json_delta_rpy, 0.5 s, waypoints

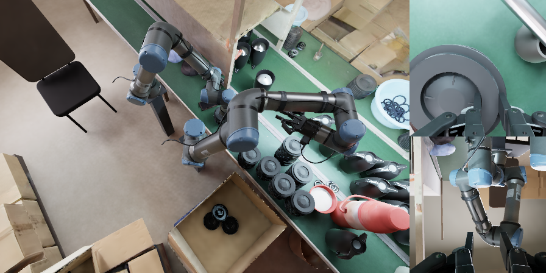R 303 -518 496, -22 95 -20, -97 -22 0, 32. L 249 -246 79, 2 1 -100, -62 -78 -2, 21. Camera -242 -622 1361, 23 27 -94, 76 -65 0

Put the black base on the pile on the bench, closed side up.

{"right": {"position": {"x": -0.1, "y": -0.1, "z": 0.3}, "rotation": {"roll": -0.1, "pitch": -0.2, "yaw": 0.0}}, "left": {"position": {"x": -0.8, "y": 1.0, "z": -1.0}, "rotation": {"roll": 0.2, "pitch": 0.1, "yaw": 0.0}, "grip": 0.04}}
